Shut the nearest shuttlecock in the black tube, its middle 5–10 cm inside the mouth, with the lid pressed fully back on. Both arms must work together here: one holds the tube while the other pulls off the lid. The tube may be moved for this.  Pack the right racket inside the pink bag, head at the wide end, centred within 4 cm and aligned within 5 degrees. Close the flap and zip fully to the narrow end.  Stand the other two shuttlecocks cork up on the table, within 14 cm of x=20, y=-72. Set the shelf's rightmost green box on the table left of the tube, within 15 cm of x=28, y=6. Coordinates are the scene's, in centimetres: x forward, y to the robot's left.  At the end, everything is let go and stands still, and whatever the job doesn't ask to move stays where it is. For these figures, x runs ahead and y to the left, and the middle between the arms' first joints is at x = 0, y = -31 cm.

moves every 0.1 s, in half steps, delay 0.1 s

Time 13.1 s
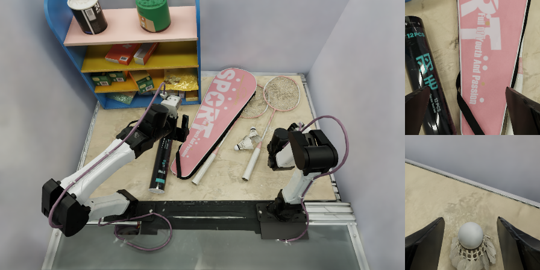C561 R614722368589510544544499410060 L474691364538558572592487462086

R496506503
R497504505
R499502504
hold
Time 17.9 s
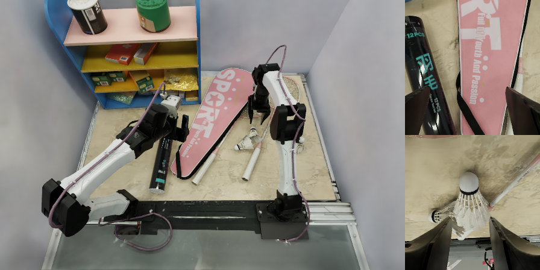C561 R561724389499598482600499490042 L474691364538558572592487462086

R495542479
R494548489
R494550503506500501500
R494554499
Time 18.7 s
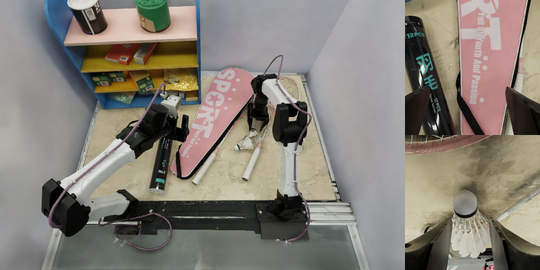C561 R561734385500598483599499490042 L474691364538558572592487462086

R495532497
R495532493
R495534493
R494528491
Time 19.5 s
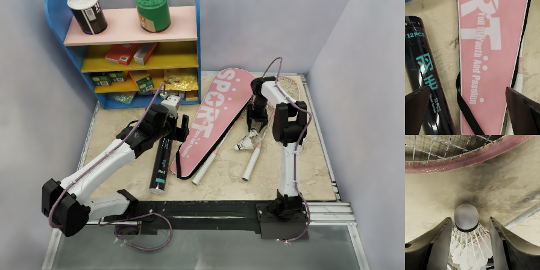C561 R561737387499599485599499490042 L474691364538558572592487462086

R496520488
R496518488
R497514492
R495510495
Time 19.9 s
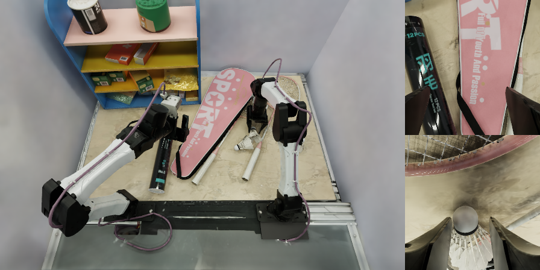C561 R561739386499599484599499490042 L474691364538558572592487462086

R495508497
R495506497
R497506496
R497506496
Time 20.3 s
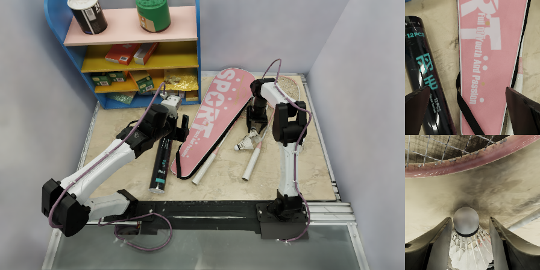C561 R561739385499599484600499490042 L474691364538558572592487462086

R499506496
R500506498
R502504498
R502504498
R500504498
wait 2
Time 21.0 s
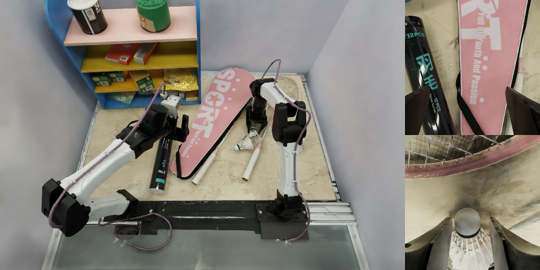C561 R561739385499599484600499490042 L474691364538558572592487462086

hold
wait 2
R500498500500500500493
R500498500500500500493
R500498500500500500486
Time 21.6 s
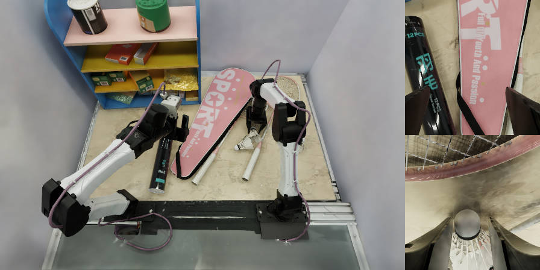C561 R561740385499599483599499490035 L474691364538558572592487462086

R500498500500500500486
R500498500500500500486
R500498500500500500486
R500498500500500500493
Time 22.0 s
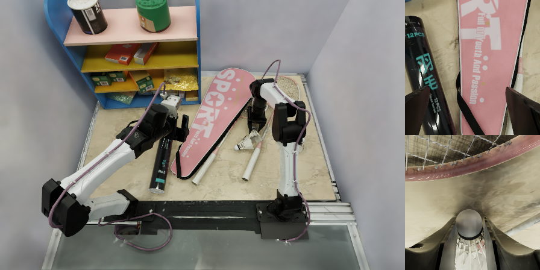C561 R561740385499599483599499490028 L474691364538558572592487462086

R500498500500500500493
R500498500500500500493
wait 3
R502488512
R504476526
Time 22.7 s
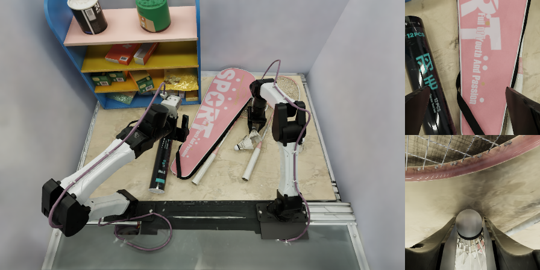C561 R561740385499599483599499490027 L474691364538558572592487462086

R503454532502500500490
R505438530504500499490
R512404510506500499490
R518376499508500497490
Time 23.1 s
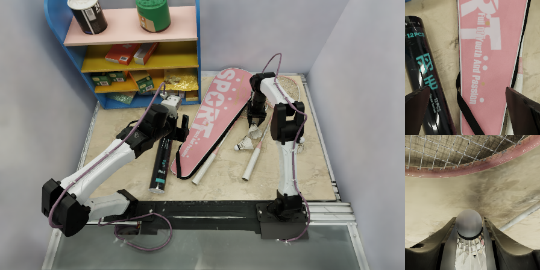C561 R560732391499599487600500490027 L474691364538558572592487462086

R545360479517506493490
R571342462529512489490
R602338443547516478490
R626340439566522469490
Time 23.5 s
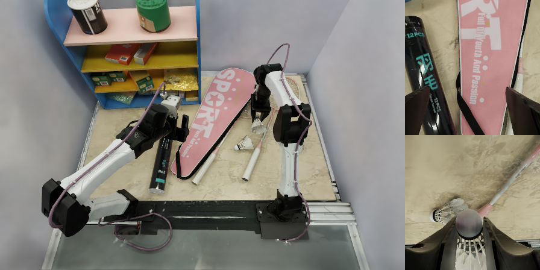C561 R563718387499600490599500489027 L474691364538558572592487462086

R639366446586528458490
R640392464599530450490
R641424480609536444490
R641440494612542440490
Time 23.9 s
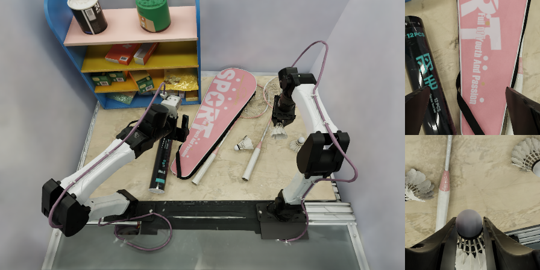C561 R582698368519595526596488474027 L474691364538558572592487462086

R640456502614552439490
R640456504614560437490
R642464504612570440490
R645468495610578440490
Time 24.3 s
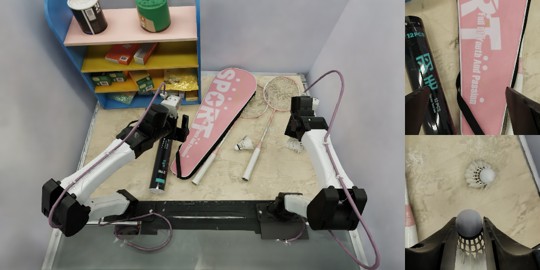C561 R596701361545573552586481453027 L474691364538558572592487462086

R651482484602590441490
R651490470594600443490
R646502463580606445490
R640516451571610448490
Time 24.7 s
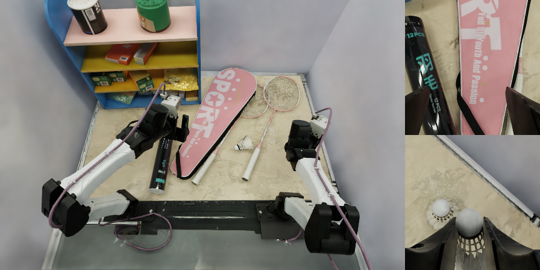C561 R614709356576541550561481423027 L474691364538558572592487462086

R612524454558594456490
R588526458553576465490
R557500467548554472490
R537472480545536479490
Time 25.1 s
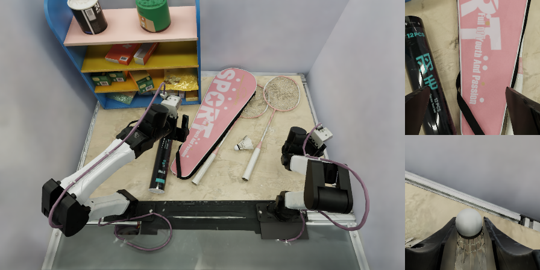C561 R627721351594523524529481406027 L474691364538558572592487462086

R523446490544524485490
R517450493535518488490
R514464488523516492490
R512468486519514493490
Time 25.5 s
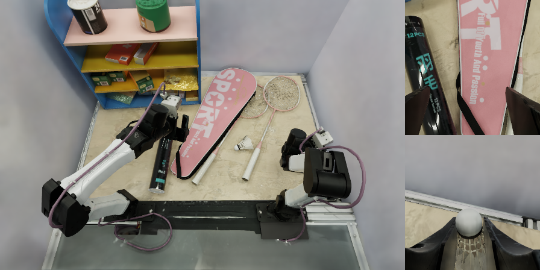C561 R629719351597516520521490403027 L474691364538558572592487462086

R512470486519512493490
R511474490517510493490
R507484493512508496490
R503494493
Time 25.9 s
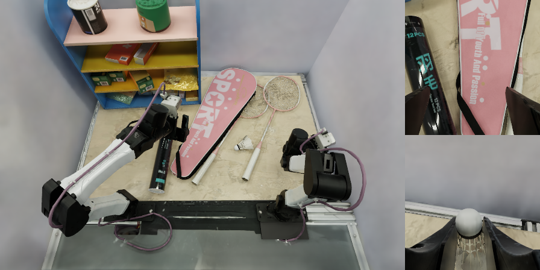C561 R631716350598511515516498401027 L474691364538558572592487462086

hold
hold
hold
R498506500
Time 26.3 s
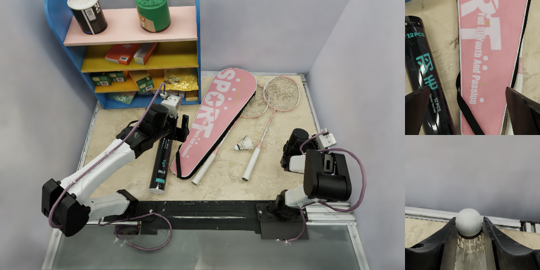C561 R631715349598511514514499401027 L474691364538558572592487462086

R498504502
R498504500
R498504500
R498504502
R498504500
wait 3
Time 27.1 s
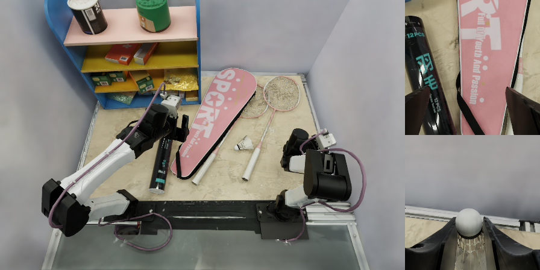C561 R631715349598511514514498401027 L474691364538558572592487462086

hold
hold
R500514502
R500526502
R500536502
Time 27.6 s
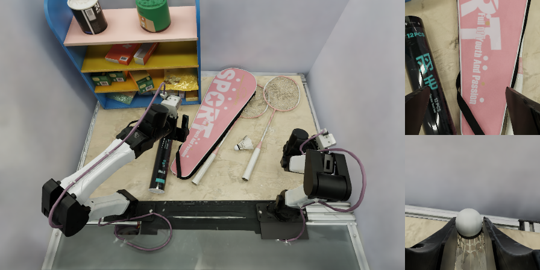C561 R631716349598511514514497401027 L474691364538558572592487462086

R501530504
R501520508506498499490
R502512510510498498490
R502514510508498499490
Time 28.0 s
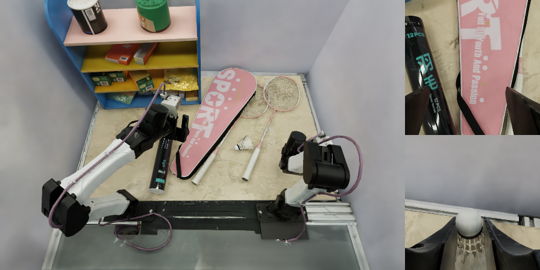C561 R631721348598512514514495401027 L474691364538558572592487462086

R501516508506498499490
R501516508506498499490
R499514508506498499490
R499510506
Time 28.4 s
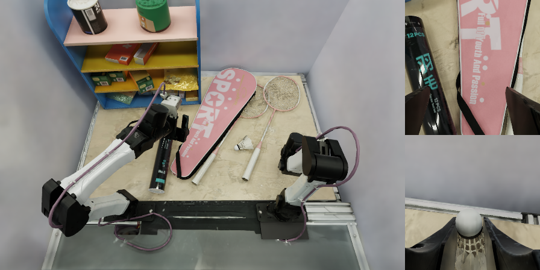C561 R631724348598512514514495401027 L474691364538558572592487462086

R501504506506498499490
R501500506506498499533
R501502506504498499533
R499502506502498500528
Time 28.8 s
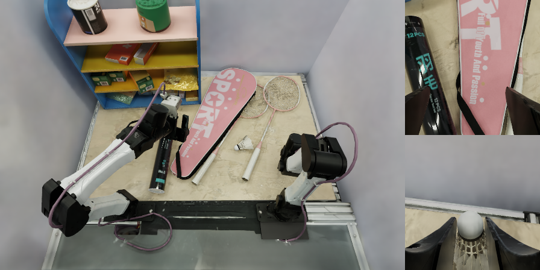C561 R631724348598511514514497401044 L474691364538558572592487462086

R499504504
R501504504
hold
hold
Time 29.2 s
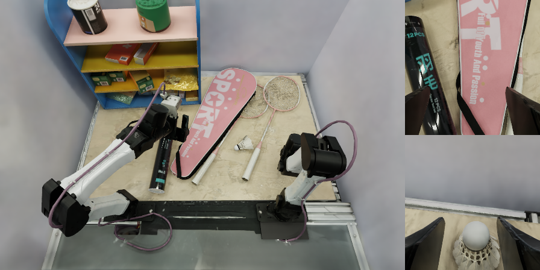C561 R631725349598511514515498401059 L474691364538558572592487462086

hold
hold
hold
hold
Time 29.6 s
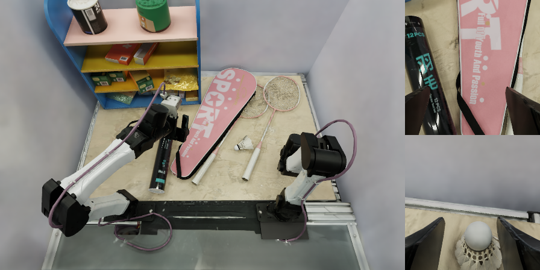C561 R631725349598511515515499401059 L474691364538558572592487462086

R493474497 L481522497480496511500
R489450496 L463544494459490521500
R481418495 L440570489428484534500
R475400494 L420588482407478541500
R473412494492502501500 L414596467391476542500
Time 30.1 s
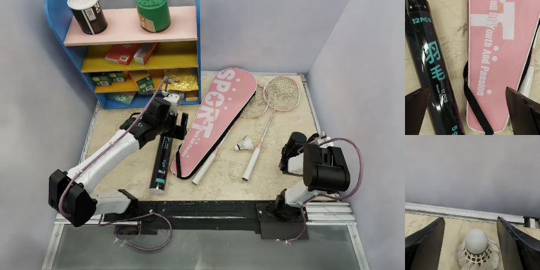C561 R630716349598510516516502401059 L469696366528574562594490468086

R476426492488506502500 L411598451383474541500
R486464486484506501500 L424580439394478533500
R492488485484506501500 L437558435407480527500
R496500486488506500500 L460526438438488516500
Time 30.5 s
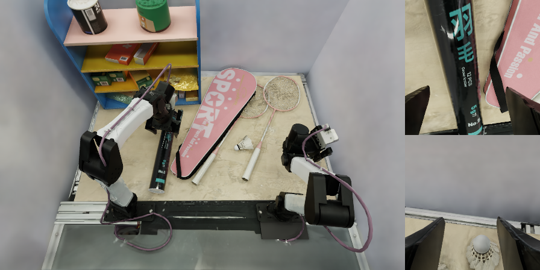C561 R627705349598511517517500402059 L457712366503599516599499486086

R497496492494506499500 L478500449463492508500
R497490496500506498500 L489488459478496503500
R498486498504506497500 L494486473486496502500
R498486500504506499500 L497486480490496502500
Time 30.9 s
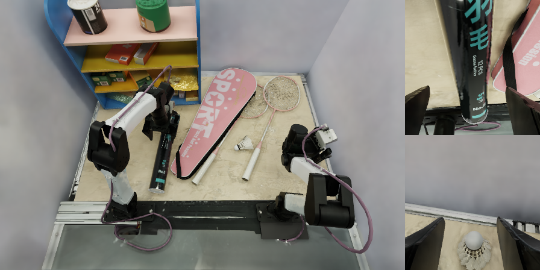C561 R626707348598512516516496401059 L454714362500600503599501487086

R498486502504504499500 L497488482492496501500
R498490502 L497492484494496501500
L498496488
L499498494
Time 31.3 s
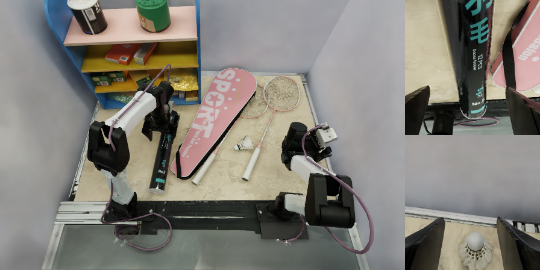C561 R626705348598511514515497401059 L454712360499600500599501489086

hold
hold
hold
hold
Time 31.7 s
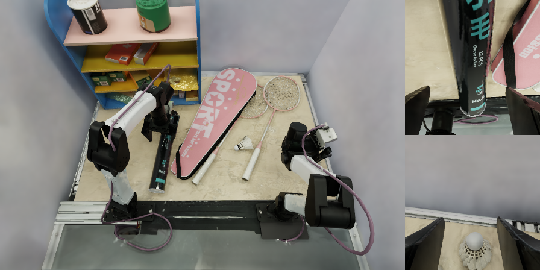C561 R626705348598511514514497401059 L454712360499600499599501490086

hold
L500524502
L500550500
L500576498
L499588496
L503568506
L504564510
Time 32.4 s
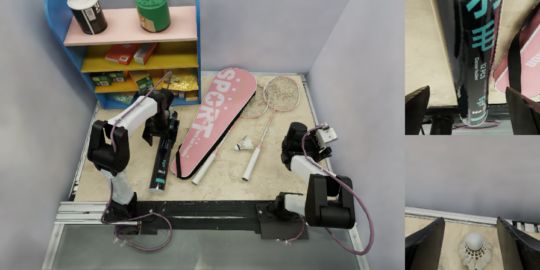C561 R626705348598511514514497401059 L453721358499600498599501490086

L504560510
L501564504
L500558500
L500550500
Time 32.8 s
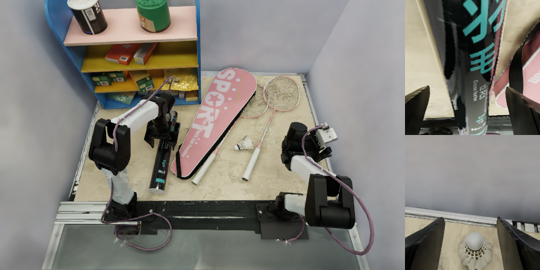C561 R626705348598511514514497401059 L454727359499600500599501490086

L500544500
L500542498
L497544494
L497544492
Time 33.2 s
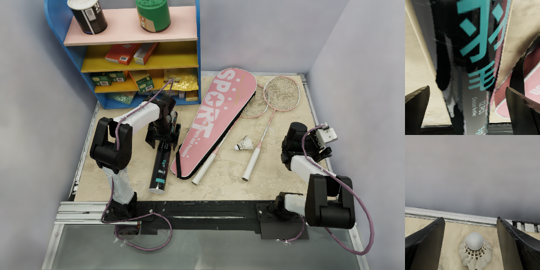C561 R626705348598511514514497401059 L454730360500600501599500490086

L497544492
L497538494
L497532494
L497526492
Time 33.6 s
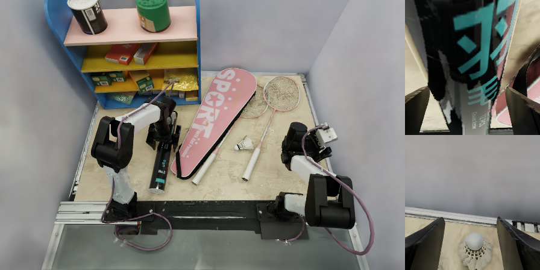C561 R626705348598511514514497401059 L454733360500600501599500490086

L496522490
L496522488494502503500
L496520490494502503460
L497514494496502501460
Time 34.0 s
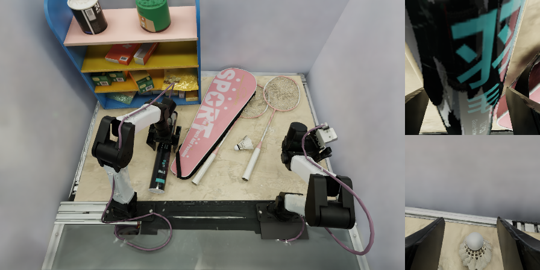C561 R626705348598511514514497401059 L454735359499600500599501490081

L498506498498502500460
L498502498500502500460
L498502498500502500460
L498502498500502500460
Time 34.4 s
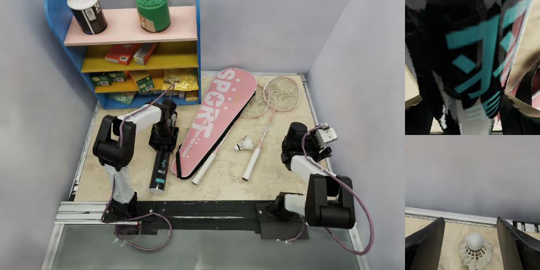C561 R626705348598511514514498401059 L454735359499600499599501490066

hold
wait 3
R476494514511478502526 L498476498
R450486528521456505526 L498448498
R410478545532424509519 L496408499500516500490
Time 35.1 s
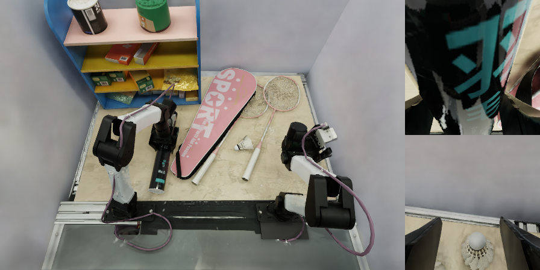C561 R625704350598511519519501402075 L454735359499600499599501490066

R387478552536406510500 L494370503502530500490
R368482561532394507500 L488366504504552497490
R357488567527390502500 L479376495504570497490
R345496567515388496500 L469402483500582500490
